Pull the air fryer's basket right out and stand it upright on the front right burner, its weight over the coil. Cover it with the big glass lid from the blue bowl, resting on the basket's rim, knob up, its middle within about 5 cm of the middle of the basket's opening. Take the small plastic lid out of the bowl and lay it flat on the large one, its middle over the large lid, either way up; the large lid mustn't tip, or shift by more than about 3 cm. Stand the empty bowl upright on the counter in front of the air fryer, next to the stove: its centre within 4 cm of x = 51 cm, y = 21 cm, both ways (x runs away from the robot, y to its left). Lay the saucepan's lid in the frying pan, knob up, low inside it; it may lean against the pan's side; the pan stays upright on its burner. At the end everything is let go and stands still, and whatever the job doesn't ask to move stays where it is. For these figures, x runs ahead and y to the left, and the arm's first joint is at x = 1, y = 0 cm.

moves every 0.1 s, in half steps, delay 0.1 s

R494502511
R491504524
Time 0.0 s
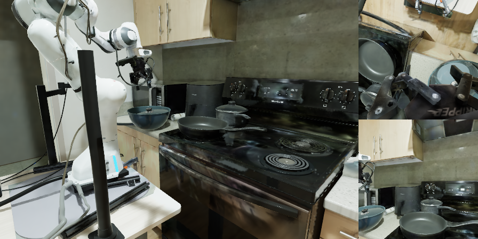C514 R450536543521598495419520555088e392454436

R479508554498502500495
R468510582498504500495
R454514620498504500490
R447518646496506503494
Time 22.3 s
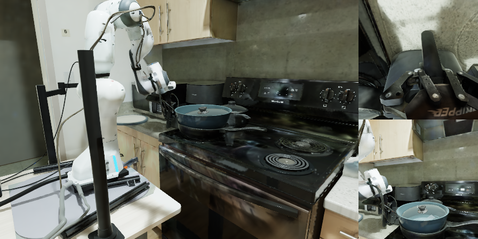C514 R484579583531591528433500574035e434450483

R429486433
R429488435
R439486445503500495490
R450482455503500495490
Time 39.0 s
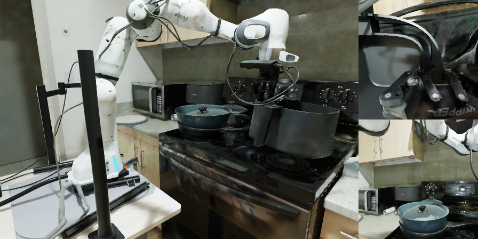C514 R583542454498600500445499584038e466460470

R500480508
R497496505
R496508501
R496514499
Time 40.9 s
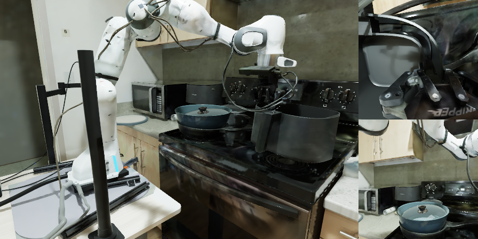C514 R584553455500600498447502585038e467461471

R495578505
R495558505506498499490
R495544505508498498490
R495528503508498498490
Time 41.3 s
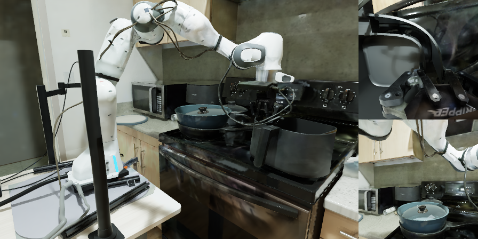C514 R584563455500600496447503585038e469463473

R495516503508498500490
R495508503508498500490
R495506503508498500490
R495506503508498500490
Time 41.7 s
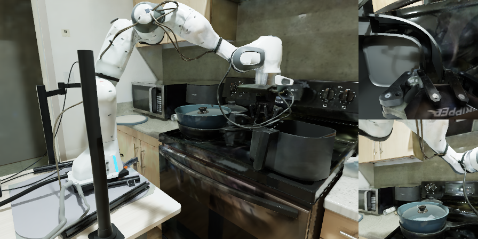C514 R584565455500600496447503585038e470463473

R495506503508498500490
R495506503508498500490
R493506506506498501490
R493508506
R493508506
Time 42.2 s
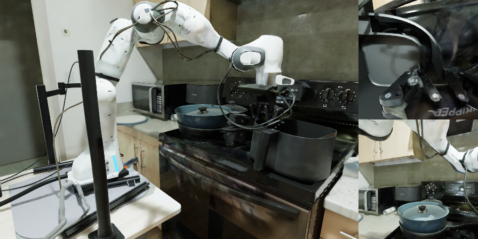C514 R584564455501600499446502584037e470463472

R491508506
R491508506
R493508506
R493508504502502502525
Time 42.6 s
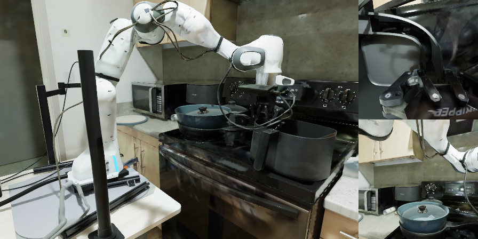C514 R584564455501600499446501584037e469463472

R493508504502502502525
R493492504502502502525
R492476502500502502518
R492442500500502502506
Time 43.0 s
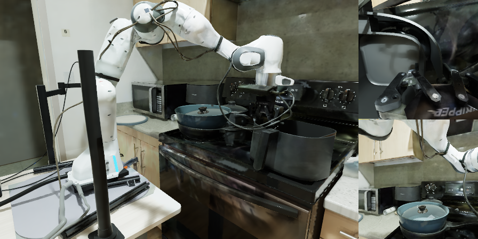C514 R584564456502600500446501584062e468462471

R491412498
R486386501
R482368502495500505500
R463386518493500504500
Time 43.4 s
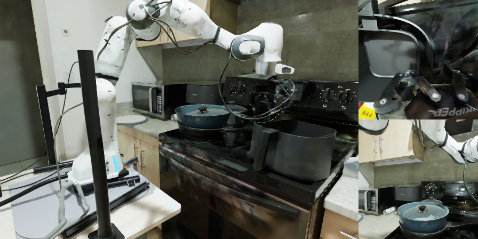C514 R583549458503600504445498583062e463459470

R446410536492500502500
R419448570491498498505
R393476596493494495505
R372494613494492493507
